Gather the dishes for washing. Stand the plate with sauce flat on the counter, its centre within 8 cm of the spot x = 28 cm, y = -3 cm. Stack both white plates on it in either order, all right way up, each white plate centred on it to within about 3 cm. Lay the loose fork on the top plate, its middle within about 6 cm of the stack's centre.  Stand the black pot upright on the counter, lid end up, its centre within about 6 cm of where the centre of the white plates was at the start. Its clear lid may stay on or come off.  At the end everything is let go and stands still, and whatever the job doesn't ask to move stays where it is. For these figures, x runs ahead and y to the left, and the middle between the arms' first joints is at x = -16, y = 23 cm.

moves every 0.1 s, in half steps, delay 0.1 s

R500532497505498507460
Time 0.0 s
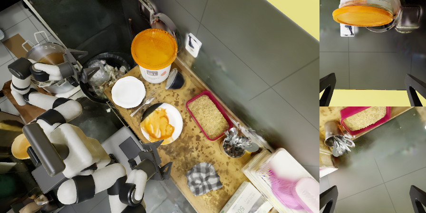C574 R508669254561561550464464586089e467700167 L430667348572536559437499578090e338706322

R501562496511494515460 L499496502
R503602490517490527461 L497496503
R500618487521490531481
R500628484522490533500e411588510
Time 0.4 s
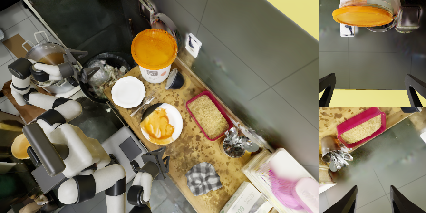C574 R508683253550564559464453581038e458708166 L430667348572536559437499578090e338706322

R499626486522490533500e422582519
R500618487526490532500
R500616487524490530500
R500624484523490532500
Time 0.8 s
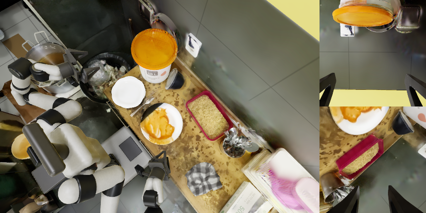C574 R508710251529564572471435570036e444723168 L430667348572536559437499578090e338706322

R503618484524492530500e467556537
R501620486524490533500e481558544
R506616487524490530500
R509612489523492529500
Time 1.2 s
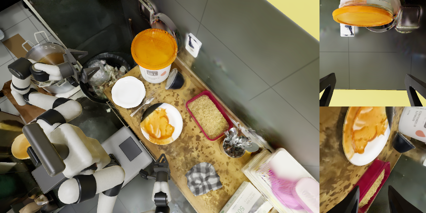C574 R507737249507556582484419557036e438732174 L430667348572536559437499578090e338706322

R505610497521492528500
R504582514516494518500
R504556532512496510500
R503524544510500503500
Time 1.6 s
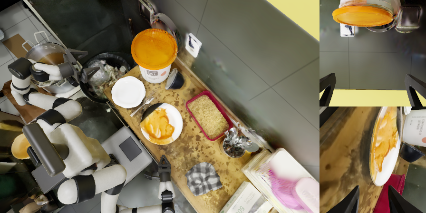C574 R507758250493547588495412547036e441739182 L430667348572536559437499578090e338706322

R501514545
R503502528e498508512
R505498512e504498498
R506496499
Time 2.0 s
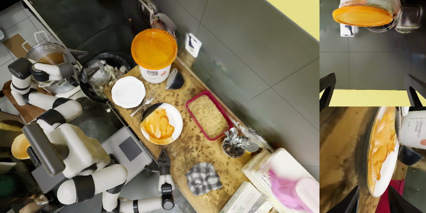C574 R506761257492544589496410544036e441743188 L430667348572536559437499578090e338706322

R504496498
R504496498
R504496498
hold
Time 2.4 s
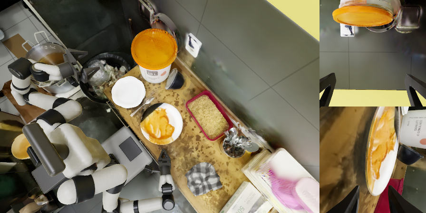C574 R507761257492544590496410544036e441743187 L430667348572536559437499578090e338706322

hold
hold
R502520517
R502542533
R500542547
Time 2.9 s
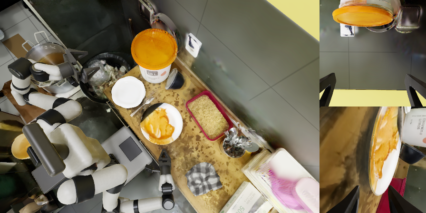C574 R507764258493545589497411545036e441743189 L430667348572536559437499578090e338706322

R501530545e505518541
R500516547e505508522
R497504547
R499496546
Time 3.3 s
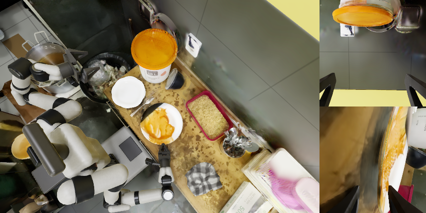C574 R507770267493545589497411545036e441747197 L430667348572536559437499578090e338706322

R498500543
R500502526e505498497
R500500510e506496487
hold
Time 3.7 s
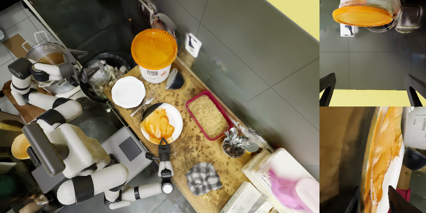C574 R507769274493543590497410543036e441748199 L430667348572536559437499578090e338706322

R497504497
hold
hold
hold
R500504500500498500465 L497528500488500495460
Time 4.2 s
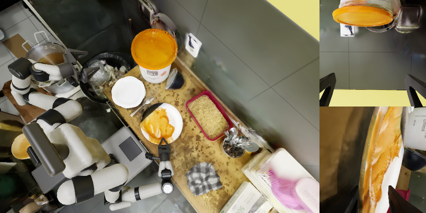C574 R506769274493544590496410543036e442748198 L430667348572536559437499578090e338707321

R500506497500498500465 L492556501478500492460
R500508497500500500479 L483592504461500488467
R498504499e507490472 L478606508453498485487
R498504496e509484464 L475620508447496482500e492574387
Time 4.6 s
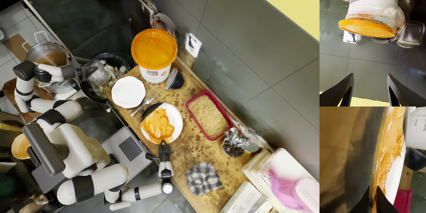C574 R507771273493543590497410543005e442747198 L428679348575542551438518577042e337715311

R499502494 L475626505446498481500e469532371
R498482483 L473630504441498480500
R499458470 L473634504439496483500
R496462439498510499496e473468436 L473632504442496483500
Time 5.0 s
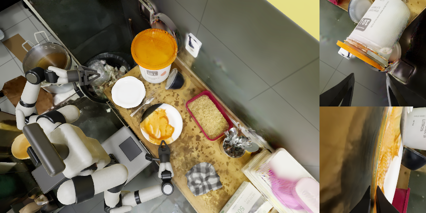C574 R506769271493543590497410543005e442745192 L424704349582548533443554562041e333723290

R487472422503520500496e437476451 L473624504443498481500e522542451
R497482422509526502496 L472622505443498481500e531546466
R511490434509528502496 L473618511446496481500
R552486460511530499496 L475620511447496482500
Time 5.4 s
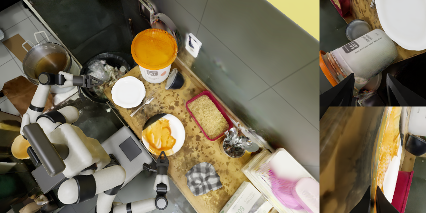C574 R507767255506546588503411546005e433741183 L419730350588546512452582532041e336730281

R584486476511532499496 L476622506450498482500
R576494496510522498496 L486612504463498488500e544542503
R551504504508512496496 L498594506476498491500e555548506
R522518508507504498496 L509566508489498494500
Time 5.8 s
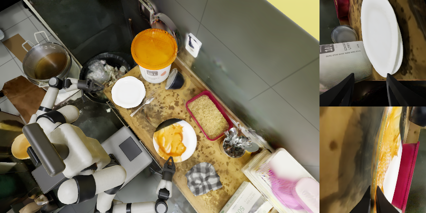C574 R519768249522544587511410543005e433743187 L415755351592539501461592503041e341736280

R511526506 L512548505
R502516504 L507520504
R500508503 L504504501
R499504502 L502496501
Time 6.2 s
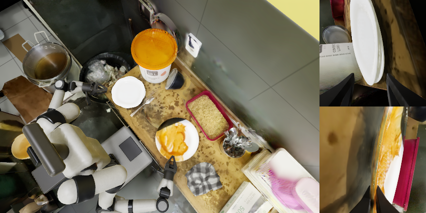C574 R521771250524540588511408539005e434745190 L417764351592538500462592500041e348741281

R499504502
R499504502 L500496503
R500504500 L500496503
R499504502
R499504502
R497504500
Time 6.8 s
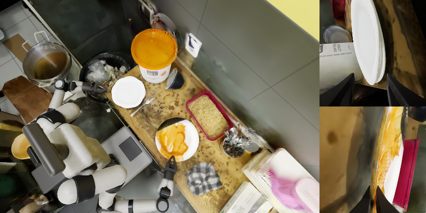C574 R522771250524541588511409539005e434745191 L417763351593537500463593500041e349742281

R498504499
R498504499
R498504499
R498504499
R498504499500500500520 L514520501
R500502500500500500520 L530542501
R494494476503500500516 L546534501
R489488454 L548512501e506504505
R485476436 L544504503e488496508
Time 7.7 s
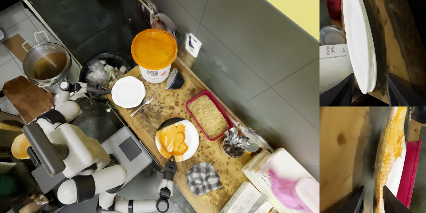C574 R521772247523542588510409541023e434744190 L423769352593537500463593499041e355745281

R483462439 L541504498
R483434439 L522508495
R482412443 L510504498
R486424457 L502504501e482492506
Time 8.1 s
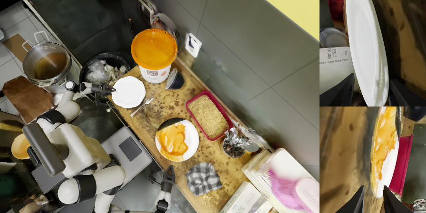C574 R517762234524540588511408539023e431739182 L429769351593536499464593500041e354745282

R492448472 L502504501e479490506
R496476489 L501502496
R501488496e496504505 L501502496
R503494503e500510510
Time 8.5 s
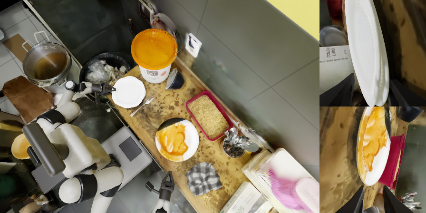C574 R515754229523542588511409541023e429733174 L429769352593537500463593500041e353744283

R503490505
R503492503
R502492501
R502494501
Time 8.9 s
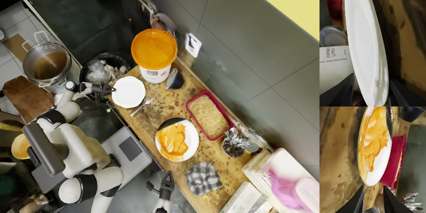C574 R515754229523542588511409541023e429733175 L429769352593537500463593500041e353744282

R502494501
R502496501
hold
hold
hold
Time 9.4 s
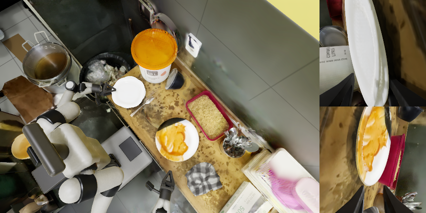C574 R516753229524542588511409540023e429734175 L429769352593537500463593500041e352744283

hold
L500502500500500500460
L499504502500500500460
L499502502500500497473
L497506500500500500489
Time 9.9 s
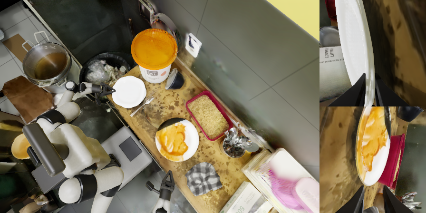C574 R516753229524541588511409540023e429734175 L429770352593537500463593500011e352744283

L497506500500502500489e491496505
L497506500502502501490e489494507
L497474500501500496490
L497446500499500492490
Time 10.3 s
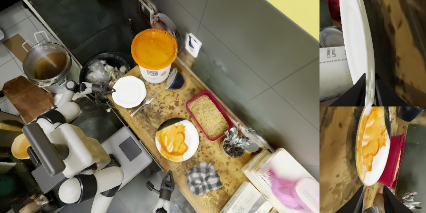C574 R516753229524541588511409540023e429734175 L429770352593536500464593500011e351743283

L508430494499502486490
L523420488501504483490
L555434465501512486490
L576456446500518490490
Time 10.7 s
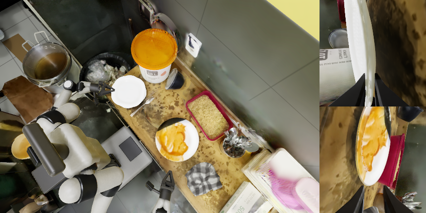C574 R516753229524541588511409540024e429734175 L431761349595532498468595500011e348741283

L594470430501522493490e533520501
L599466431504522493490e543526504
L603464435504520493490
L602466434502522494490
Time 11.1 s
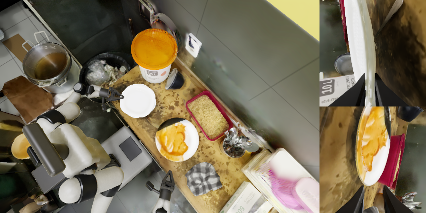C574 R516753229524541588511409540024e429734175 L448759335593533484468595504011e352744283

L602468434502522494490
L600468435502522494490e564524517
L602468434501522493490e575526513
L605466436500520490490
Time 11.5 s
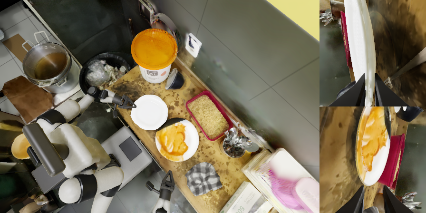C574 R516753229524541588511409540024e429734175 L468758319589534469467594509011e361748287

L605472436501520493490
L603474438501520493490
L603474438501520493490
L605472436499520492490
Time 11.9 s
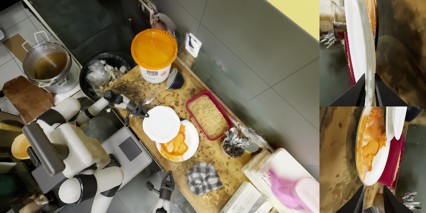C574 R516753229524541588511409540024e429734175 L487758304583534456469594515011e375751290

L605470436499520492490
L605468439499520492490
L585476451498516490490
L566484464496512489490
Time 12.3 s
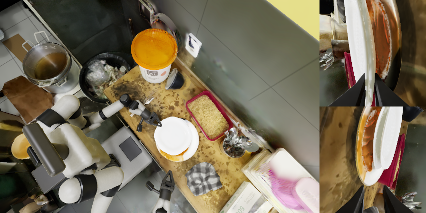C574 R516753229524541588511409540024e429734175 L506760291575536445470593520011e391750293

L537506484496506492490
L519520493496504492490
L510518498496502492490
L506518499
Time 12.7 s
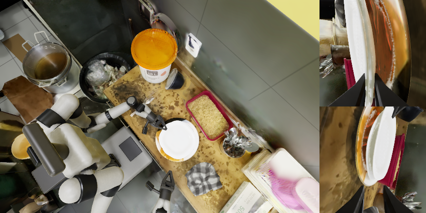C574 R516753229524541588511409540024e429734175 L512765288575532442474595519011e398749293

L506506499
L504496501
L504492501
L504492501
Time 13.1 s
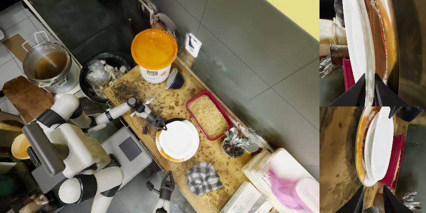C574 R516753229524541588511409540024e429734175 L512767288575531442475595518011e399749293

L504494501
L504494501
L503494500
L503496500
hold
L500494500500500500524
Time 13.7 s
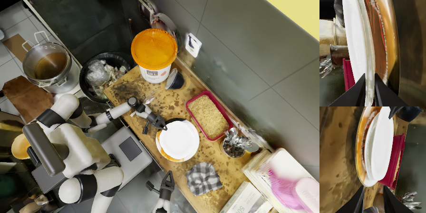C574 R516753229524541588511409540024e429734175 L512767288575531441475595518011e399749293

L500492500500500500524
L500492500508500509520
L499510502518500522500
L499516502529500537500
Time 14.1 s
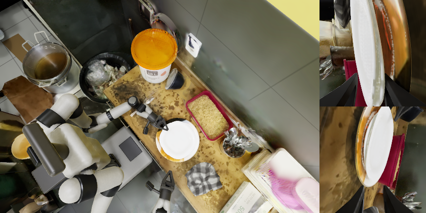C574 R516753229524541588511409540024e429734175 L513765287573536442471593522033e400749294

L499518502537498546500
L496512505534500541500
L492506506526500532500
L480496517513498519500
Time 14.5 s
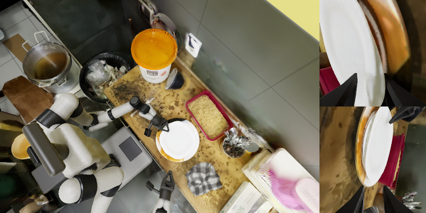C574 R516753229524541588511409540024e429734175 L513768287558567454447574542034e402748297

L467488527505498507500
L455468538
L448448540
L440448554517502514500
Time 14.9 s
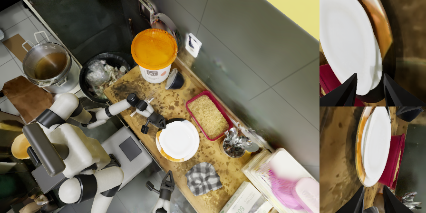C574 R516753229524541588511409540024e429734175 L507762292555571457444570544034e398747302

L434456567532506524500e463460607
L429460579547508531500e467436631
L426468584555510537500
L424492585556510539500
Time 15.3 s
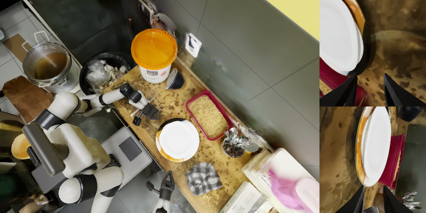C574 R516753229524541588511409540024e429734175 L494751305541587473437549561034e392738320

L424510595557508537500
L424536592550506534500e462382590
L430548590542504527500e465414554
L448550569523500516500
